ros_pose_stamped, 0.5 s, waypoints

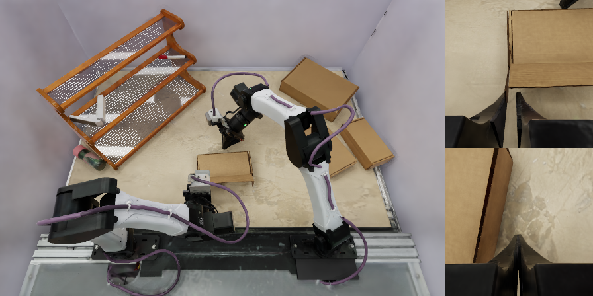R 349 1 38, -36 67 -65, 93 31 -20, 0. L 170 82 61, 91 6 -42, 5 -100 -2, 10. Camera -114 13 861, 48 -1 -88, 0 -100 1
right_pose: {position: {x: 0.3491, y: 0.0008, z: 0.0379}, orientation: {x: -0.565, y: -0.710, z: -0.167, w: 0.385}}
right_gripper: {position: 0.0000}
left_pose: {position: {x: 0.1697, y: 0.0818, z: 0.0607}, orientation: {x: -0.841, y: -0.017, z: -0.540, w: 0.023}}
left_gripper: {position: 0.0104}

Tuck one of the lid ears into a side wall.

right_pose: {position: {x: 0.3492, y: -0.0005, z: 0.0417}, orientation: {x: -0.567, y: -0.709, z: -0.166, w: 0.384}}
left_pose: {position: {x: 0.1696, y: 0.0821, z: 0.0597}, orientation: {x: -0.841, y: -0.026, z: -0.539, w: 0.022}}
left_gripper: {position: 0.0000}
